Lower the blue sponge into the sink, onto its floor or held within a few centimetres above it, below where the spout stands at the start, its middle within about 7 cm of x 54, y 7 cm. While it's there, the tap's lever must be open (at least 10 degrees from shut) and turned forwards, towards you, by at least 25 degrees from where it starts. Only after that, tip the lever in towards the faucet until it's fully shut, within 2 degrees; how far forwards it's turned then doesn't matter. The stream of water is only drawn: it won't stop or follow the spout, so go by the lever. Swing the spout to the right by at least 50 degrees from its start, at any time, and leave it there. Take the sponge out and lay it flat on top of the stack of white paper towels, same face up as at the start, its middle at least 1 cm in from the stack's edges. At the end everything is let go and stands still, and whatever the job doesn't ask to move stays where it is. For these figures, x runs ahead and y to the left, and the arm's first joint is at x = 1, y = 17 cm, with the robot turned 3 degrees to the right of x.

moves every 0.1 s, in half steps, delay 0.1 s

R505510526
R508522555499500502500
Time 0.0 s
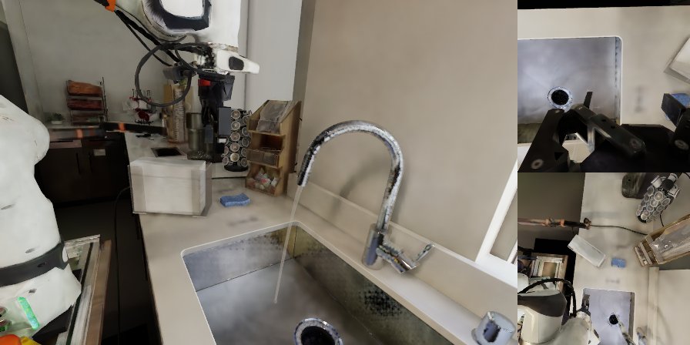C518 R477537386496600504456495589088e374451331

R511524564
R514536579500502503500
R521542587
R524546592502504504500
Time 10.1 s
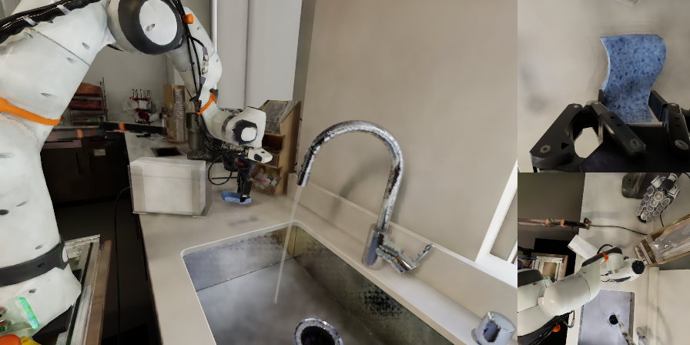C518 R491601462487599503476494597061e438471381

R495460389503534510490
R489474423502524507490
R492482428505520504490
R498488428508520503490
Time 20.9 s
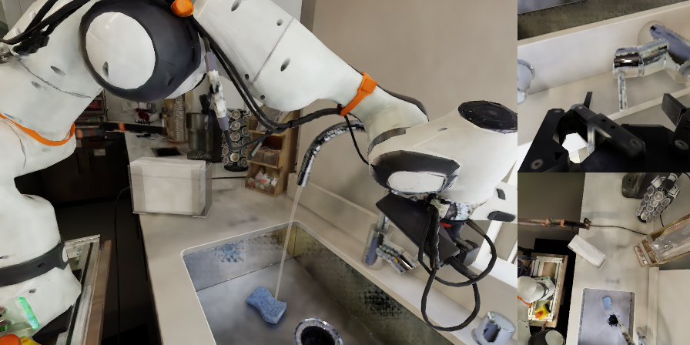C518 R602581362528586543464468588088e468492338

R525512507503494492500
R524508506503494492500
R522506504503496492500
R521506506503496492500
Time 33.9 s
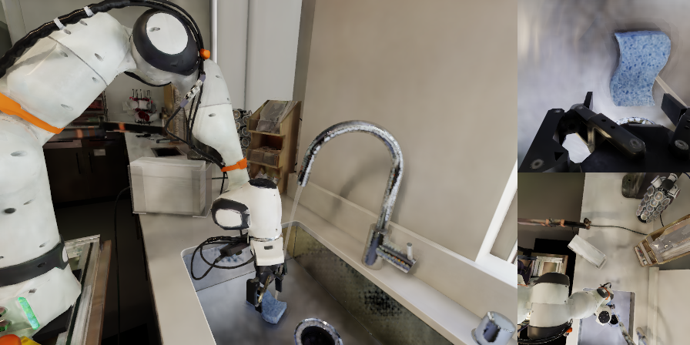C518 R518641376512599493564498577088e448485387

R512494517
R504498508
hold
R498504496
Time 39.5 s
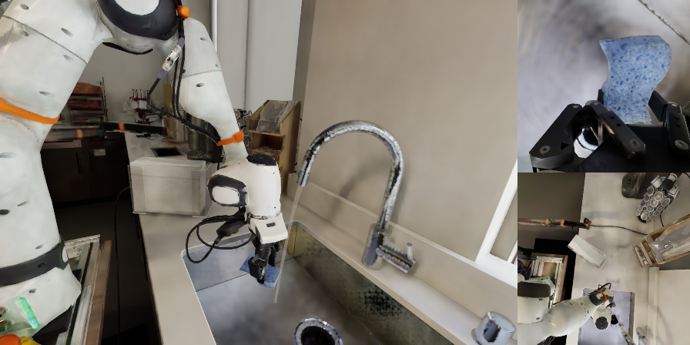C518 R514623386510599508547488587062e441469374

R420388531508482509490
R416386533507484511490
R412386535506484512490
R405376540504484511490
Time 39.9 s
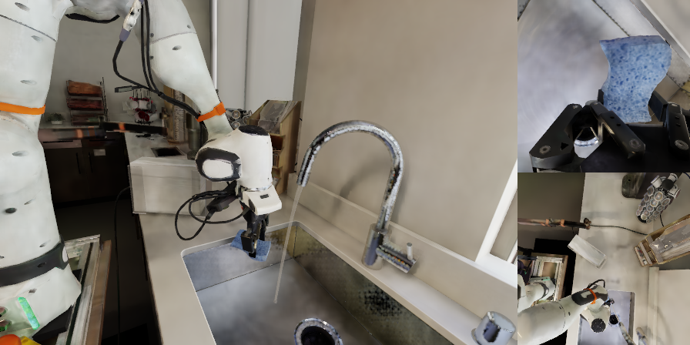C518 R507607393508599513536485592062e427458365

R399366548505484509490
R395360550505484506490
R391362549504484505490
R392366548502486504490
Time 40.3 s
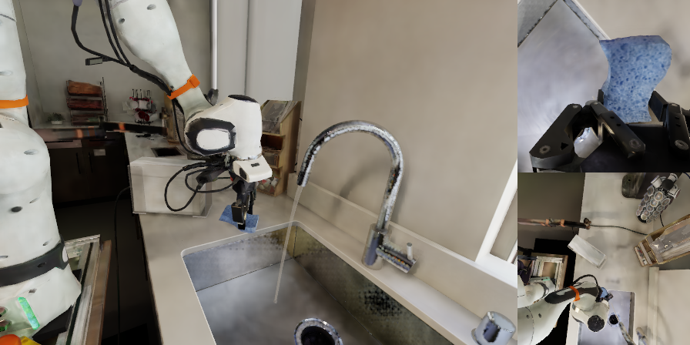C518 R497590401505599515526484595062e414451352

R389372551499486502490
R390380554497486500490
R390388556494486498490
R392398558491486495490
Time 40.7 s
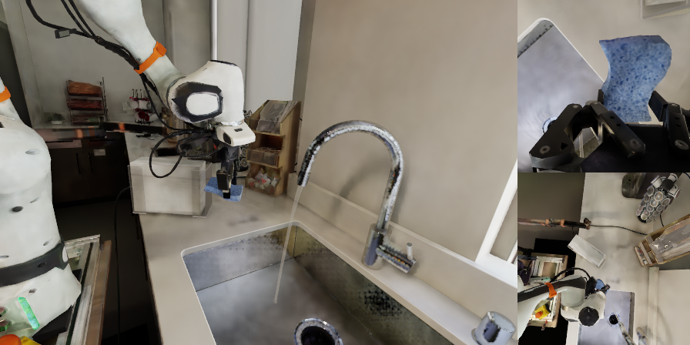C518 R484572412504598518516482597062e401448338

R403416553491488493490
R413434546489492491490
R424446542489494491490
R448464521491498495490
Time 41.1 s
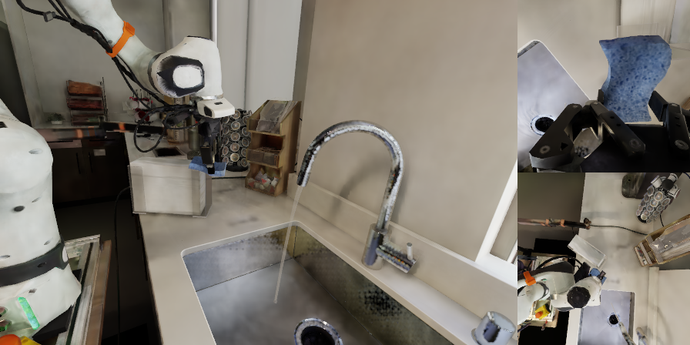C518 R470559424507598517506482598062e392448331

R452470523489498494490
R452470529489496494490
R444468543489496491490
R455472531489498494490
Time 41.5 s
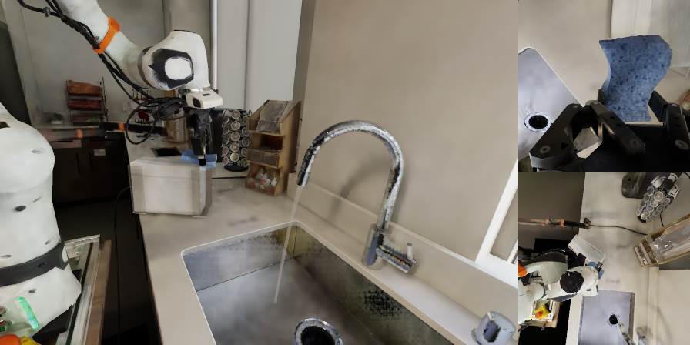C518 R462555431510598517501483599062e390449330

R455478536489498491490
R455484538489496489490
R449486546488494486490
R461490538489496489490
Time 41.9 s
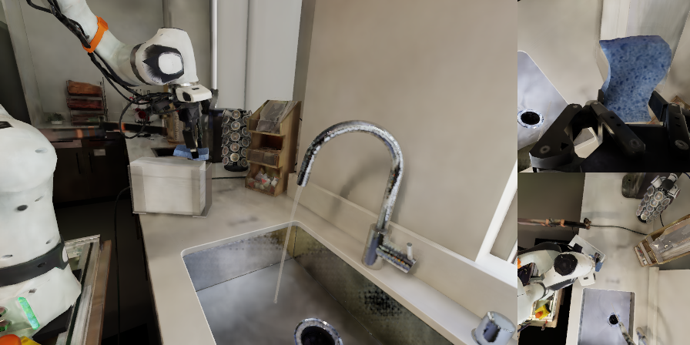C518 R454553438514598516495485599062e389449331

R467504535489496489490
R478514531490498487490
R482522529490498487490
R484522531493498487490
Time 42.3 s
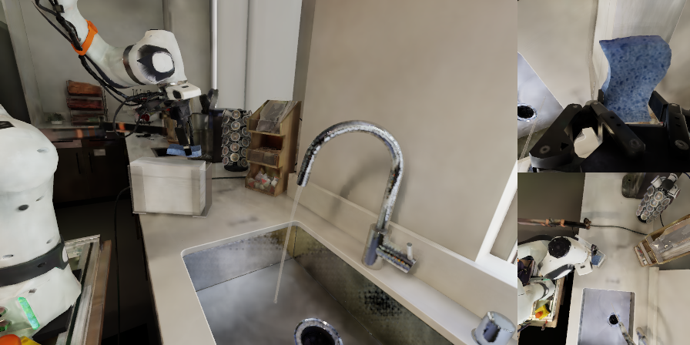C518 R447553444518597514488488599062e388448333

R493514525495500491490
R501514518496500492490
R506514512497502490490
R507518511497502490490
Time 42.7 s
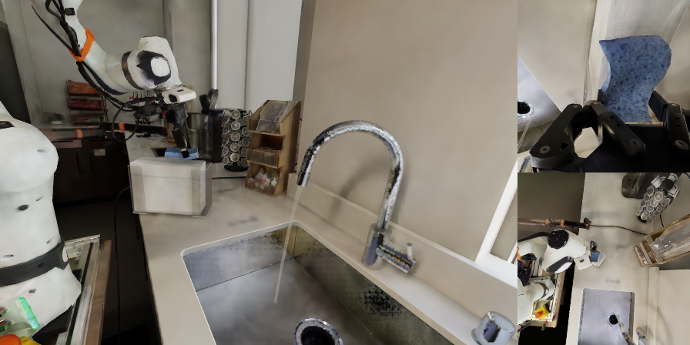C518 R444556447521597513485490598062e389448336

R505520509497502490490
R505522506499502492490
R506522502499502492490
R507520501498502493490
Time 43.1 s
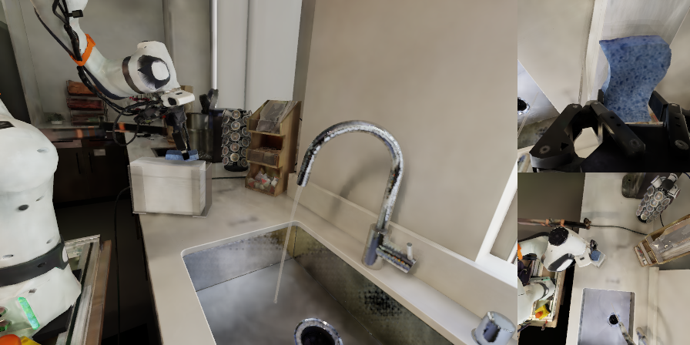C518 R444558449524596513482491598062e390448339

R510514497498504493490
R511508496498504493490
R511504496499506494490
R512502494499506494490
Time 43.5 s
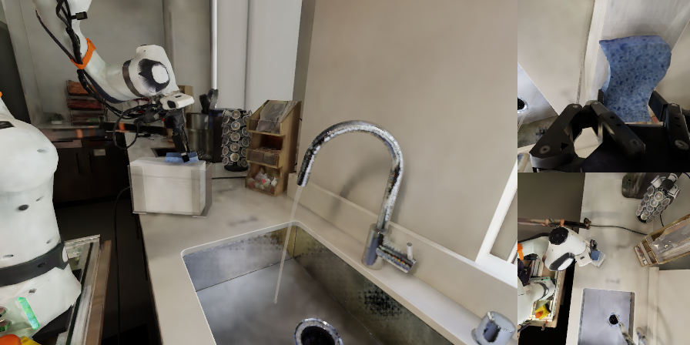C518 R443560449524596513481492598061e390448340

R512502494499506494490
R512502494498506496490
R511502496500506497490
R508502496
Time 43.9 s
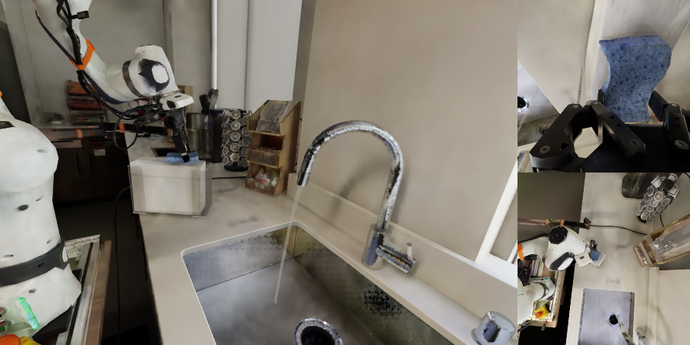C518 R444560449526596512482492598061e390448340

R505502496
hold
hold
hold
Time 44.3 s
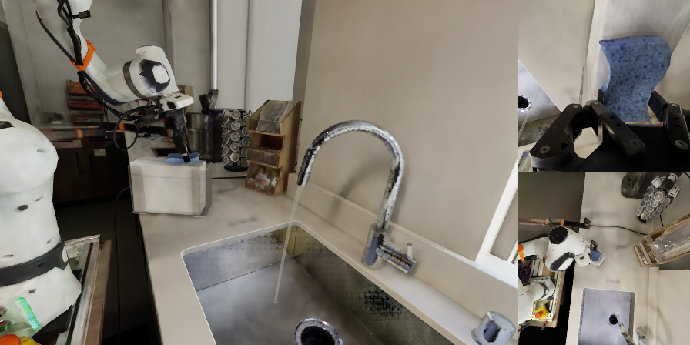C518 R445561449527596512483492598061e390448340

hold
R500498500500500500527
R500496500500500500527
R509468495500500497527
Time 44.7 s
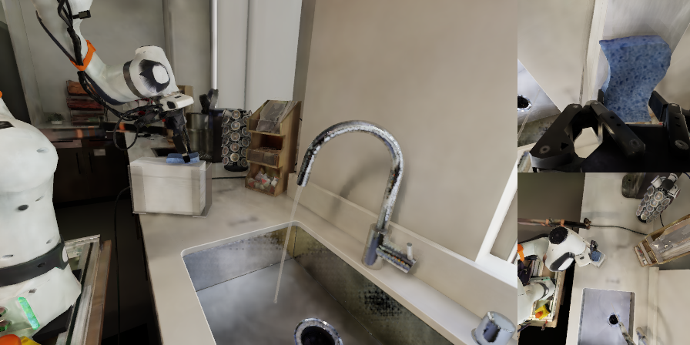C518 R445561449527596512483492598065e390448340

R517438488498502496519
R549416467498504493510
R577402446496504489500
R590416436495504491500
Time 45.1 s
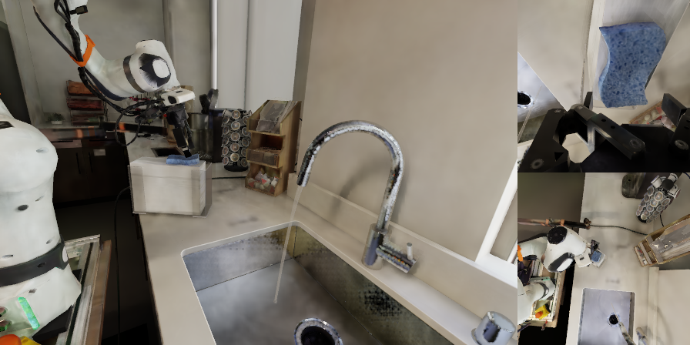C518 R448555448529595512485492599088e389448338

R590436433495502491500
R585452437493500492500
R561468451492498494500
R558472451491498495500
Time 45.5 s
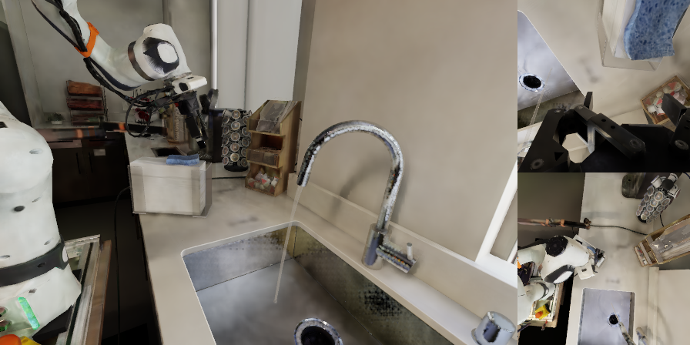C518 R463546440534593511489492599088e386449333

R561472451492498497500
R573468445492498497500
R561470454492498497500
R564468454494498495500
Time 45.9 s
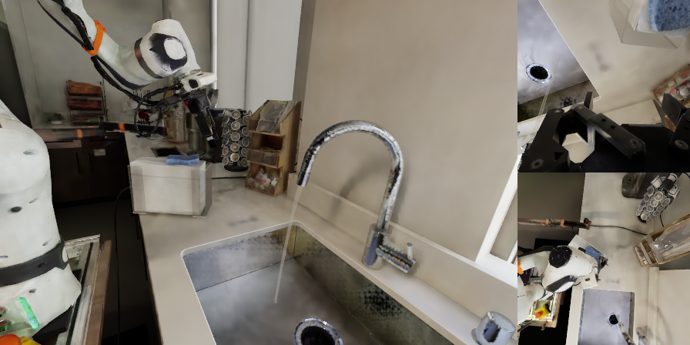C518 R472544434537592509490494599088e386449332

R564466454494498495500
R572462450494498495500
R562466457495498496500
R563466455495498496500
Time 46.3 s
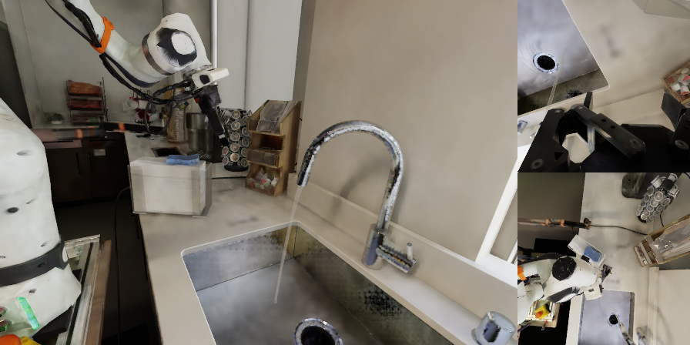C518 R483541427540592508491495600088e386449332

R563464455495498496500
R571462451494496495500
R559466460495496496500
R562464457495496496500
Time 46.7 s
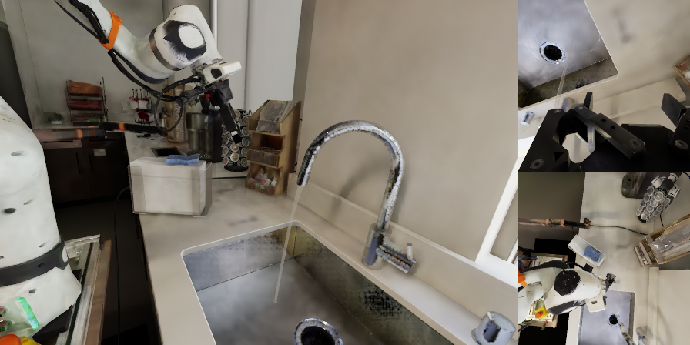C518 R492537420542591506493496600088e387449331

R563464455495496496500
R572460450495496496500
R560466458495496496500
R562466457495496496500
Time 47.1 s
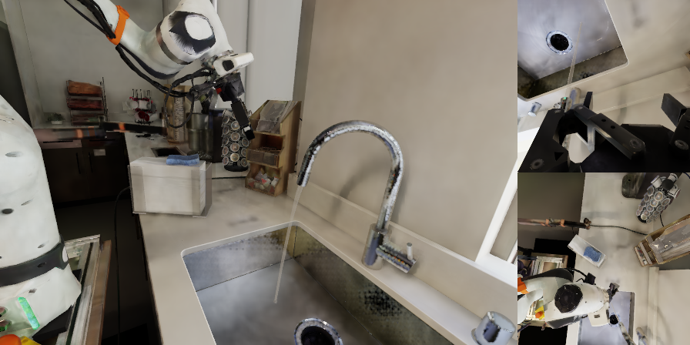C518 R501532413544590505494497600088e387449331

R562466457496496495500
R569464450496494495500
R561470461496494495500
R563470458496494495500
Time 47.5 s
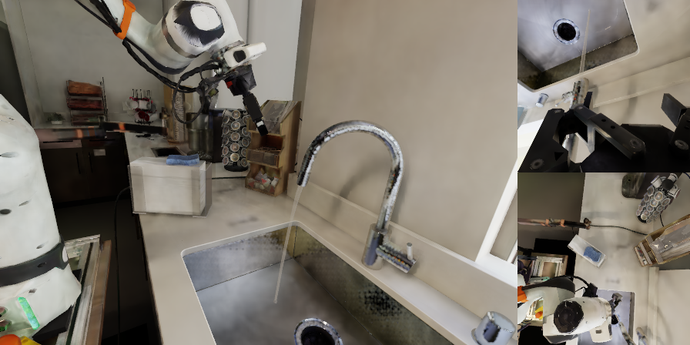C518 R510528405546588504494498600088e387449331

R567470456496494495500
R574466451496494495500
R565472459496494495500
R568476459496494495500
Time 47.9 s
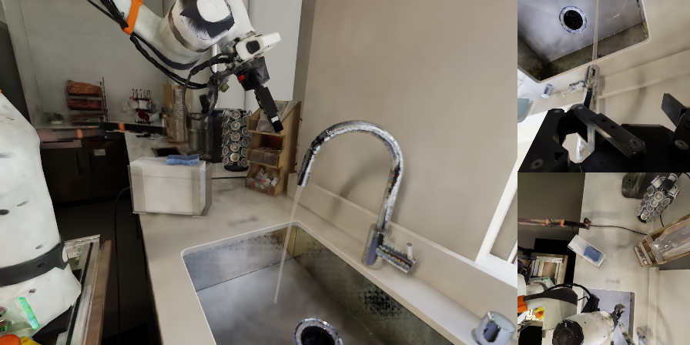C518 R518524398549587504495498600088e388449331

R573480458498494493500
R581480451498494493500
R569482460498494493500
R574496464496494492500
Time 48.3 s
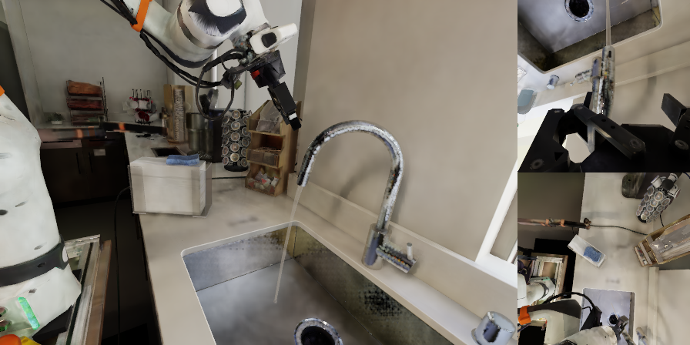C518 R527521390552586504494498600088e391449331

R579508470497494490500
R581514471497494490500
R575526472496492489500
R568532477496490489500
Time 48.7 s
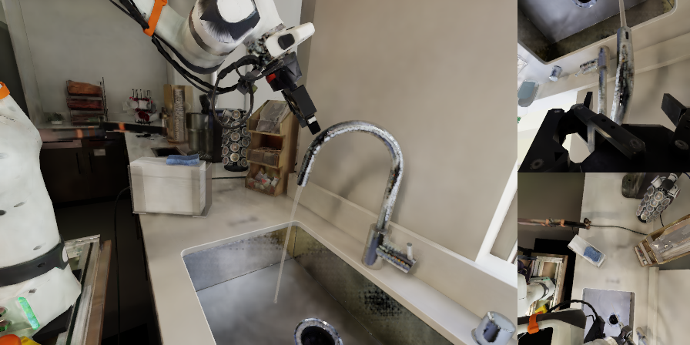C518 R537523385555583505494498600088e395448333

R550524458496478492500
R535514439496468495500
R527504420498460499500
R520496416500456500500
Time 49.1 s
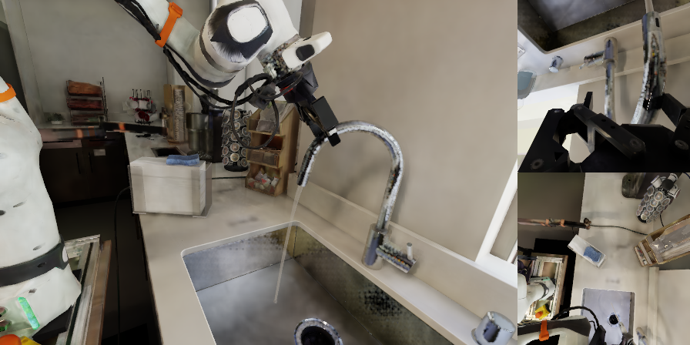C518 R545527377558581508486501599088e400448335

R516494424503456500500
R521492430503456500500
R530490435503454500500
R536488444503454500500
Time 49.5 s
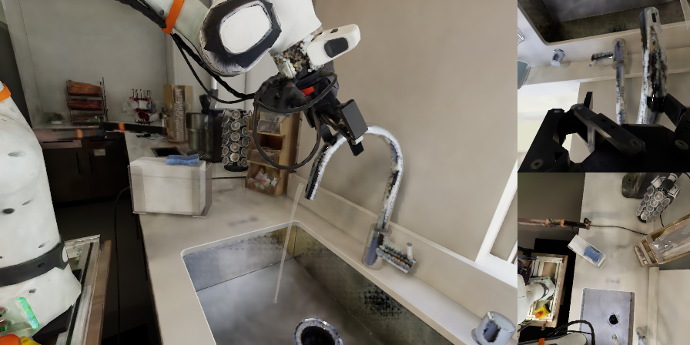C518 R549528362556581518468501595088e402449329

R546488447502454501500
R554488451502452501500
R559486457502454501500
R559492467499458502500
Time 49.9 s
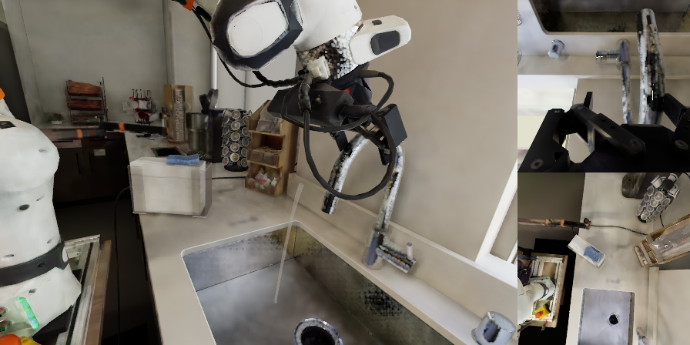C518 R554528351551581530450499587088e407451325

R558482481496464499500
R561472487495466496500
R554470496495470496500e555518485
R556470496498468496500e556534437
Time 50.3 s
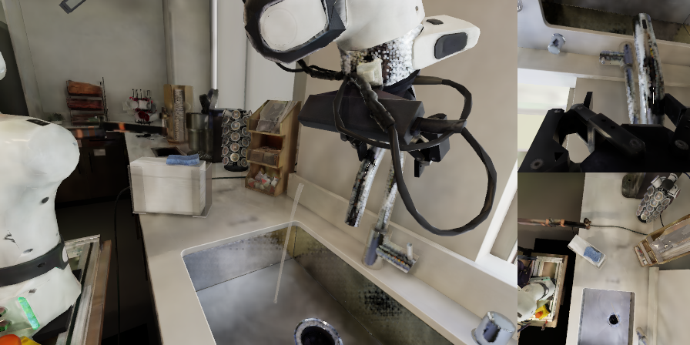C518 R562529344545582536438499579088e416452327

R563478491502462497500
R577484486508458499500
R559472485513464500500
R541460484514470501500
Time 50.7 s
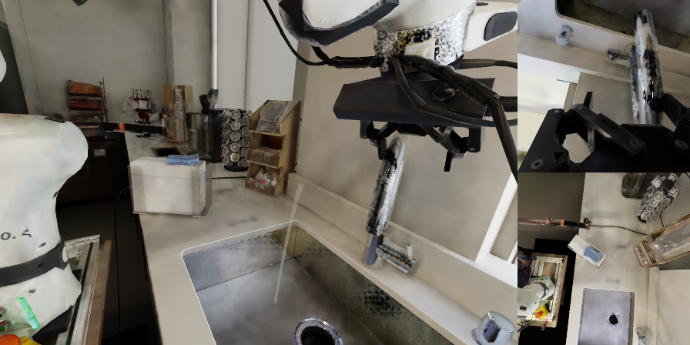C518 R569527340541583537429504570088e423456321

R504426478513478500500
R475394470507484498500
R459384471504486498500
R449386481504488498500e455476513
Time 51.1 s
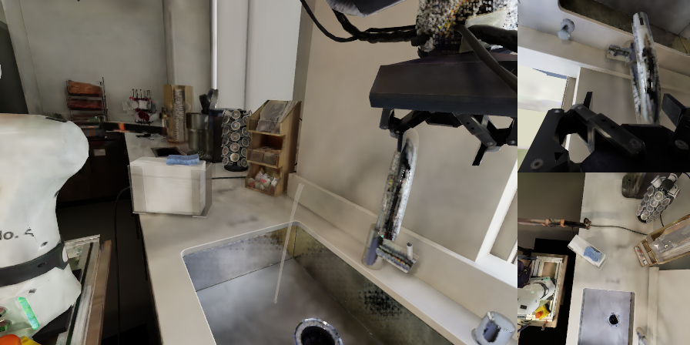C518 R570520334538582543424500566088e426460313

R461418498502490497500e467482513
R472448513502490497500
R484472523504490498500
R488484529506488499500
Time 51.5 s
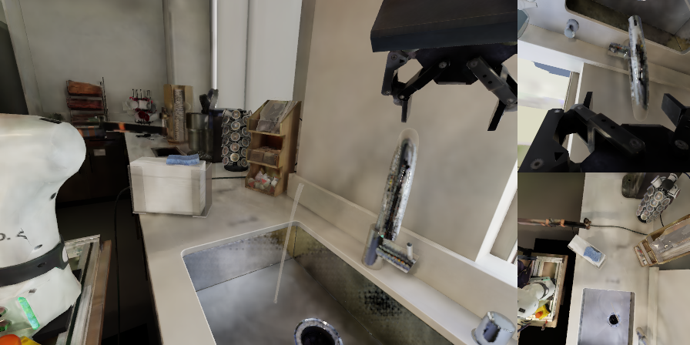C518 R566510329538582543424501565088e421457314

R489488527504490501500
R490486525506490499500
R494486521504492498500
R496488512501494498500
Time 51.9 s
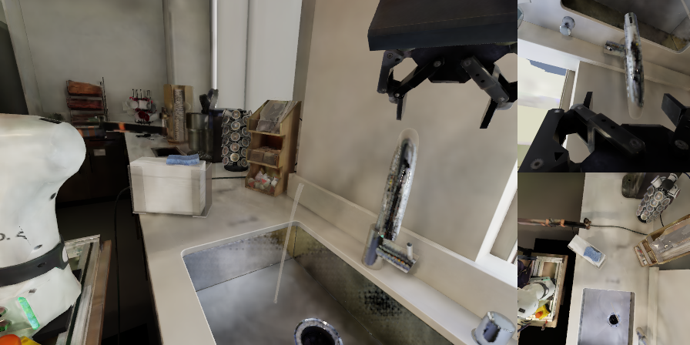C518 R565509331537581545423500563088e421457314

R498490503
R498494499
R500496497
hold
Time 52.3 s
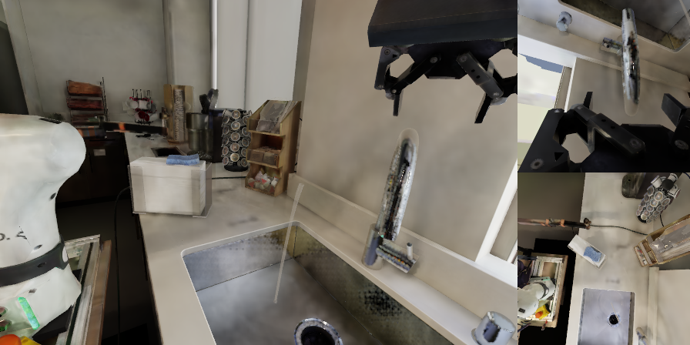C518 R565508333536581546421500562088e421457314

hold
hold
hold
hold
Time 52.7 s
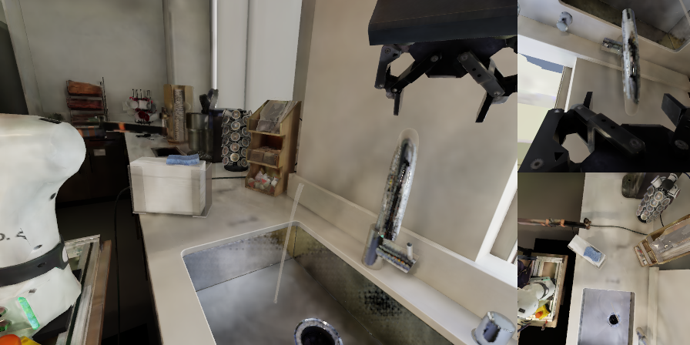C518 R565508332536581546421500562088e421457315

hold
hold
hold
hold
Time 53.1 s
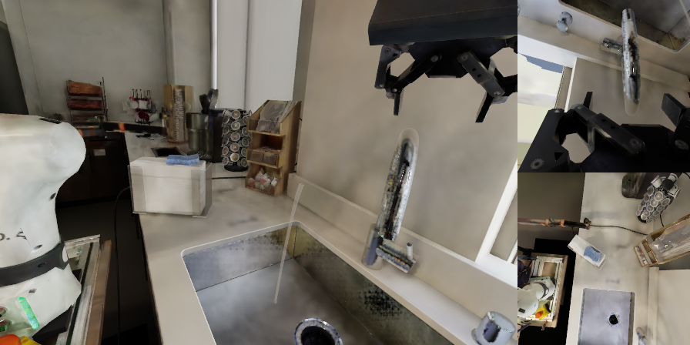C518 R565508332536581546421500562088e421457315

hold
hold
hold
hold
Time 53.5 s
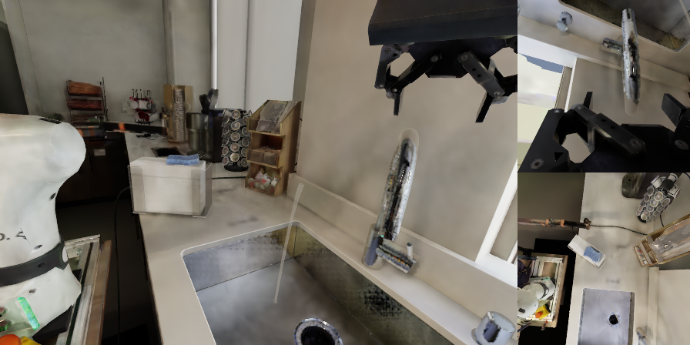C518 R565508332536581546421500562088e421457315

done
